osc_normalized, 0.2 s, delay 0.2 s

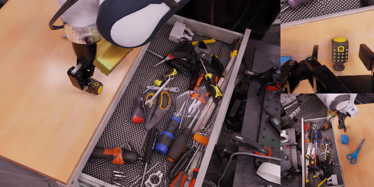R 582 164 44, -2 1 -100, 23 97 1, 61. Camera 313 591 713, 19 -53 -83, -94 -34 0

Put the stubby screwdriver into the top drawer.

[0.000, -0.002, -0.017, -0.003, 0.002, -0.003, -0.34]
